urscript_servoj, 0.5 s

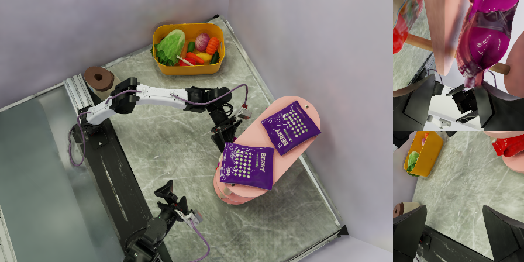R joints 29 35 38 -20 0 43, 218 -148 248, 82 48 -30, 20 -74 -65, 84. L joints -26 134 114 -9 59 -76, 446 -79 218, 6 -97 -24, 19 -22 95, 58. Camera 220 -285 1372, 13 26 -96, 90 -45 0
servoj([0.5015, 0.6114, 0.6633, -0.3567, -0.0078, 0.7487]) # right
rq_move(5) # right
servoj([-0.4532, 2.3340, 1.9936, -0.1533, 1.0268, -1.3284]) # left
rq_move(80) # left

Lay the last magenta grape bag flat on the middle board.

rq_move(0) # right
servoj([-0.3032, 2.1213, 1.8575, -0.3157, 1.1527, -1.1720]) # left
rq_move(71) # left
